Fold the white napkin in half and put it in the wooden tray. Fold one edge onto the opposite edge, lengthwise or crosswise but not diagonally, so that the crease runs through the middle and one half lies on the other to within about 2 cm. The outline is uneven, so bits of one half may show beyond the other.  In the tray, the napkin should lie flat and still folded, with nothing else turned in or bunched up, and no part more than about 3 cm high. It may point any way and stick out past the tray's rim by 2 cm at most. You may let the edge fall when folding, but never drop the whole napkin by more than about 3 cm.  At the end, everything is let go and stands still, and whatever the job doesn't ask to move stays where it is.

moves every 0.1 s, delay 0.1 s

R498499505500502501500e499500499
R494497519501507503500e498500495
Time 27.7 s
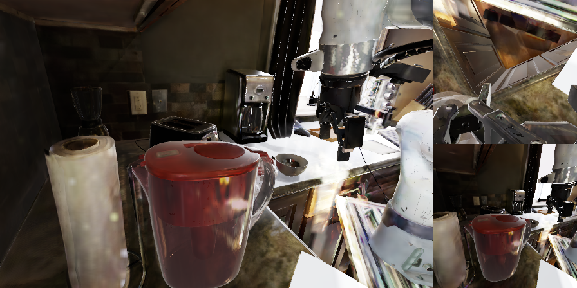C522 R565546356521597515496516401088e670467346

R488494542501515506500e495499490
R483490571503525510500e492499483
R485485600504535513500e488498477
R495481624506543515500e485498473
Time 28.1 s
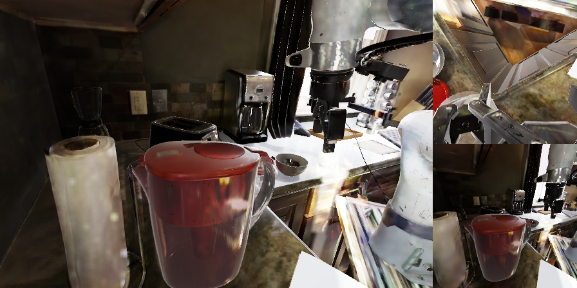C522 R562545372517598513476517404088e668466343

R513477643508549517500e481498470
R515482605506537513500e485498478
R534480611508540513500e483498478
R558478621512546513500e480499477
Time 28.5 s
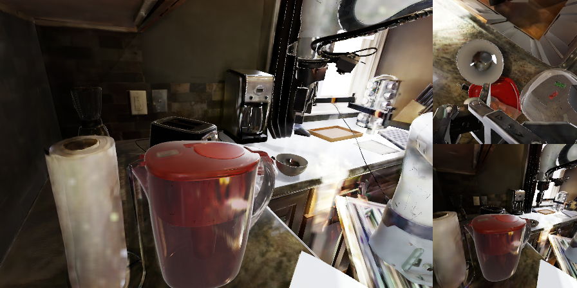C522 R567540409509599513437516424088e664466336

R550481595510537510500e484499482
R578480603511542510500e480499480
R606478604513547511500e477499478
R586482580511537508500e481499484
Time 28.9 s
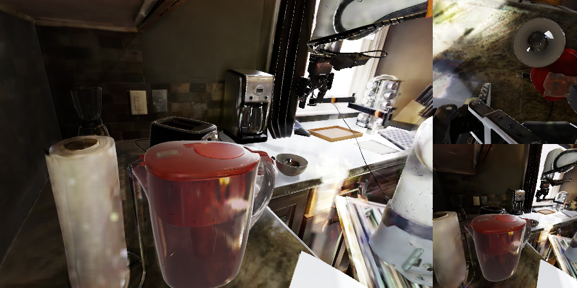C522 R589535440506597522409514460088e659466329

R613481576512541508500e477499482
R633480565514545507500e475499482
R605484548512535504500e480499487
R622485536512536504500e477499487
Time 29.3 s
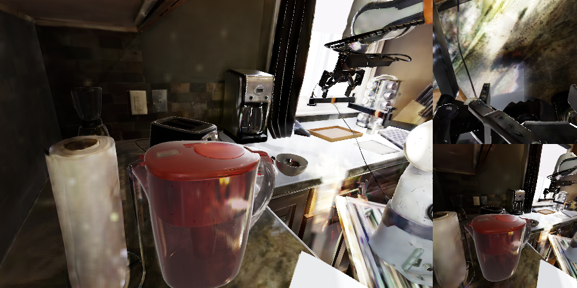C522 R626530460509595530400509502088e653467323

R628485523513538503500e476499487
R641484512514540503500e474500487
R603488505510529502500e481499492
R590490496509525501500e483499494
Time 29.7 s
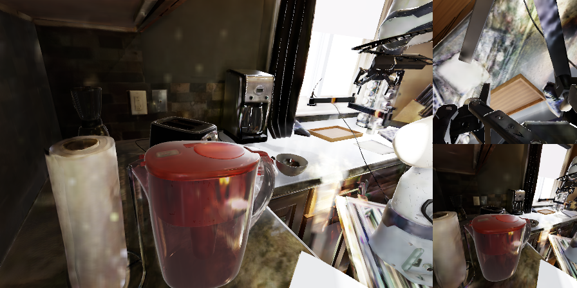C522 R664527463518592536407503538088e647467319

R572491494507521500500e486499497
R558492494506517499500e488498499
R538494497504511499500e492498501
R520495501503506499500
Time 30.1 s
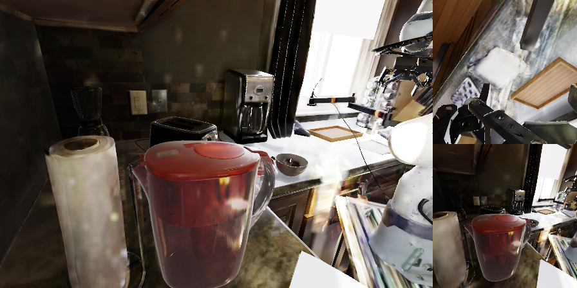C522 R681525459523590537415500553088e644468317

R510496504502504499500
R507496505502503499500
R507497505
R507496504
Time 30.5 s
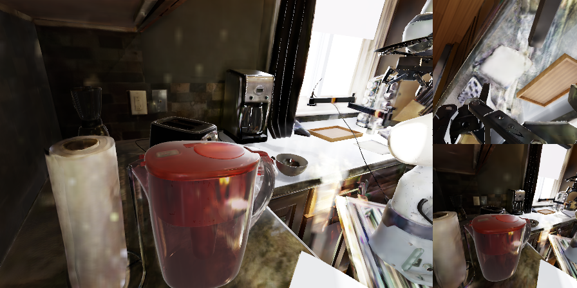C522 R682525460524590538416500554088e643468317

R506497503
R505498502
R504499501
hold
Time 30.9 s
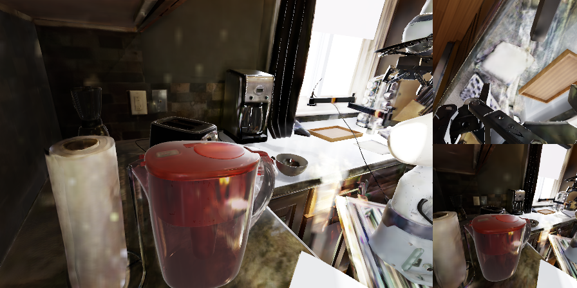C522 R684524460525589538417500556088e643467317

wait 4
R500501501e500499502
R504501503498502501500e498495508
R509503507497504502500e495489519
R516505513495507504500e491482533
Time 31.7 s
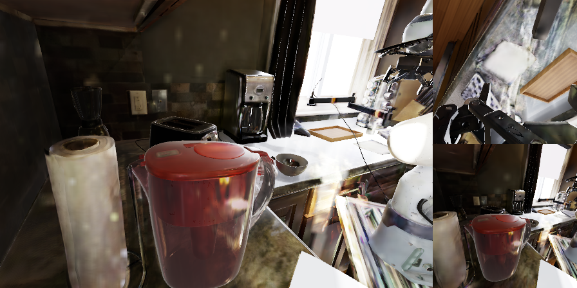C522 R685524461526589537418500557088e642466320

R521509519493510506500e487476548
R526513526491512507500e485472563
R530518532490514508500e485472577
R533524538489515508500e486475590
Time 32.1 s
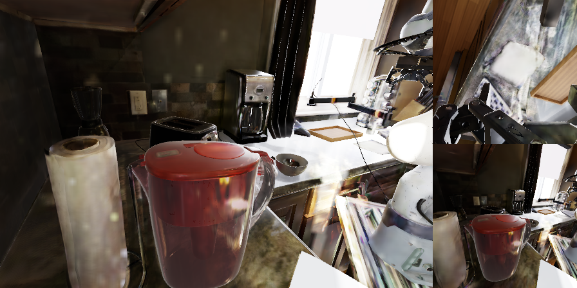C522 R692527466524592530425498566088e640461332

R535531543488515508500e489480600
R536539547488515509500e492488607
R536547550488515509500e497498612
R536555551488514510500e503508613
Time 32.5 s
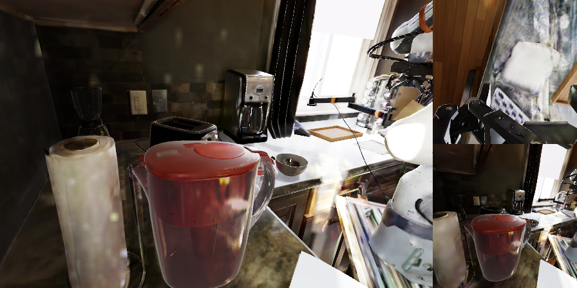C522 R704537476520596519439498579088e638456357

R535562550489513510500e509519610
R533568548490512511500e516528605
R529571544491511512500e520536596
R526570539492509511500e521541586
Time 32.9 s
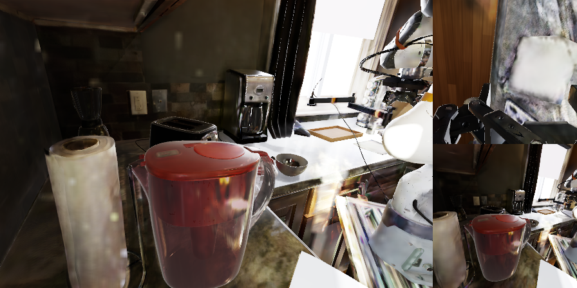C522 R715557488514599508452500588088e641461385

R523568533493508511500e522543574
R518562528495507511500e522543562
R512553524496505510500e520539549
R506540520497503509500e517532536
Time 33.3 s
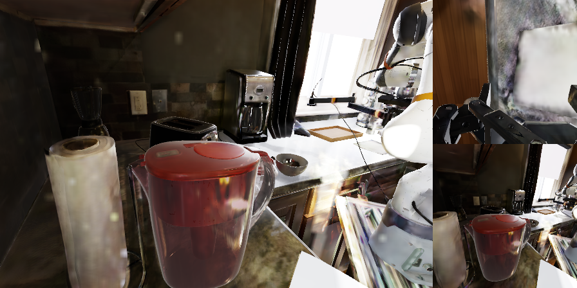C522 R724578495507600501462501593088e647472405

R500525516498501508500e512523523
R494510512500499507500e507513512
R490499510501498506500
R487493507501497506500
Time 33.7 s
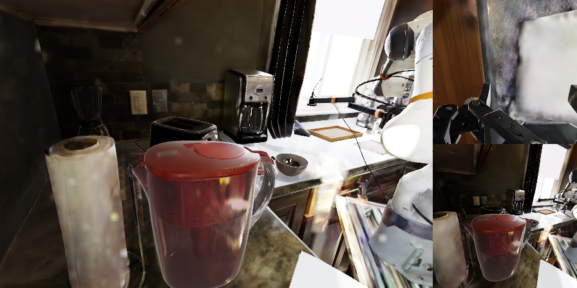C522 R727587497505600499465502594088e650478412

R486492505500497506500
R486493504500497506500
R487494503500497505500
R490495503501498504500
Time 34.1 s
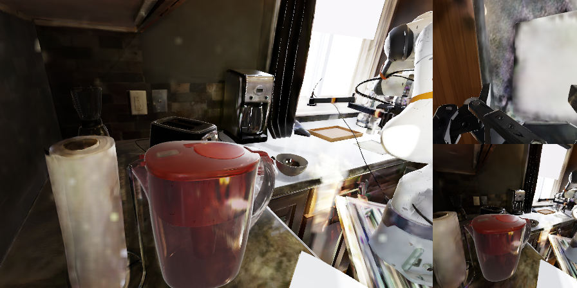C522 R726585498503600499464502593088e650479412

R492497502501499503500
R495498500
R497499499
R499499499
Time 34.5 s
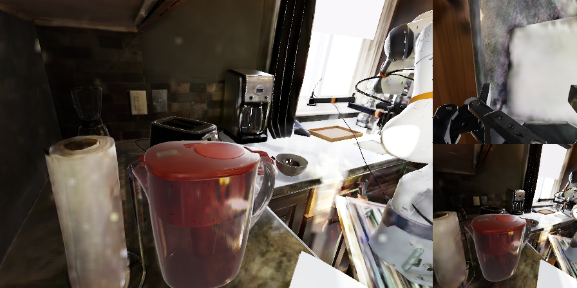C522 R724585499500600500463500593088e650479412

R499498499
R499498499
R499498499
R499499499
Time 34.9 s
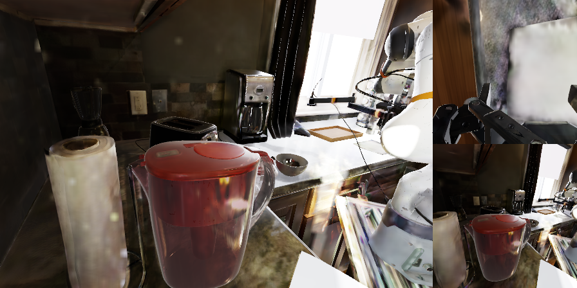C522 R724585499500600500463500593088e650479412

hold
R499501498
R499501498
R499501498
R499501498
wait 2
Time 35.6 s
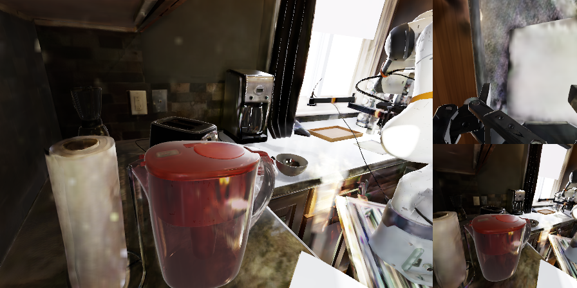C522 R724585499500600500463500593088e650478412

hold
hold
hold
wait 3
R511511500500500499460
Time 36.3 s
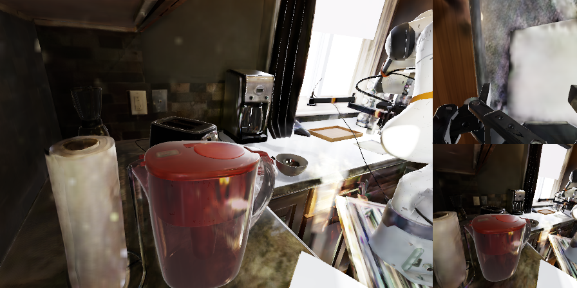C522 R724585498500600500463500593088e650478411

R521521499500501499460
R524524499500501499460
R526530501500501499460
R524531505500500499464
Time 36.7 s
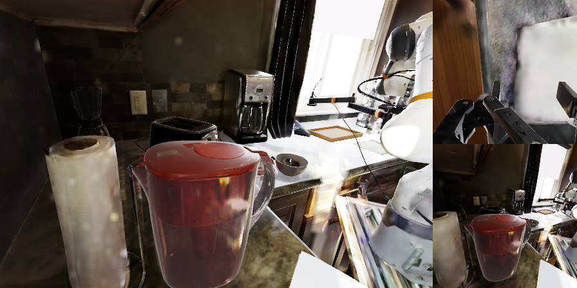C522 R727589496499600499465500594058e652480412

R521528508501500499473
R517525511501499499482
R513522511501499499492
R510519511
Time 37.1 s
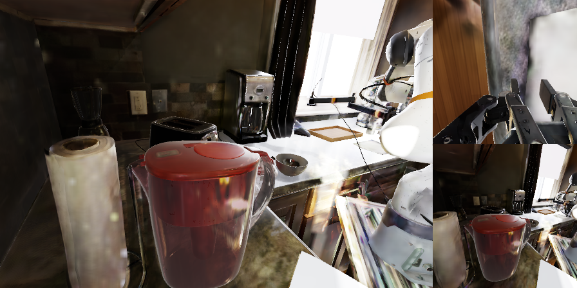C522 R730595495499600499466501594030e654483414

R509515511
R509513511
R509513511
R510514510
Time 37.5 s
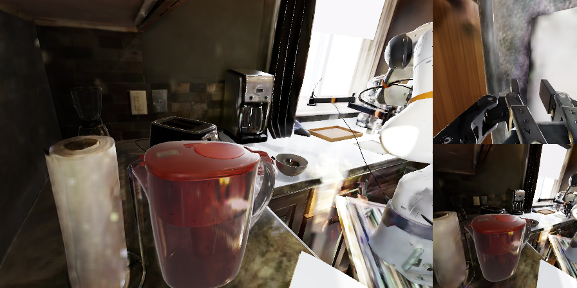C522 R730598495499600499466501594030e655484416

R510516510
R510515509
R509512509
R509509509
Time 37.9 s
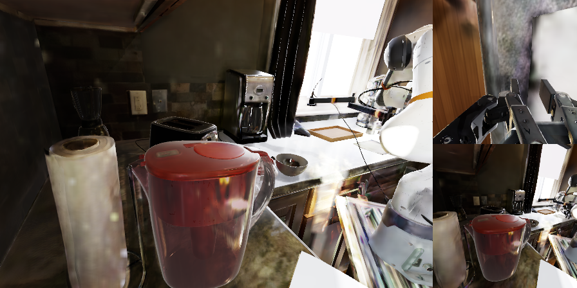C522 R730601495499600499466501594030e655485416

R509507510
R509506510
R509506509
R508507508
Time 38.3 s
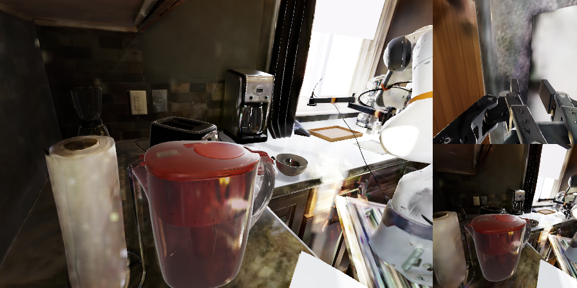C522 R731601496499600500466500594030e655486417

R506506505
R503506503
R501506501
R500506499
